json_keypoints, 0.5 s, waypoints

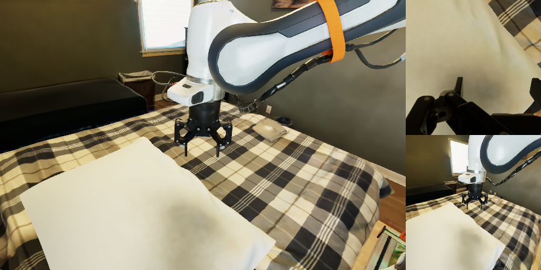R 505 271 443, 0 0 -100, -60 -80 0, 81. Camera 174 550 768, 65 -55 -52, -62 -78 5
{"arm": {"points": [504.1, 270.9, 562.7, 535.0, 311.8, 442.9, 474.4, 230.6, 442.5]}}

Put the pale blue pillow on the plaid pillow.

{"done": true}
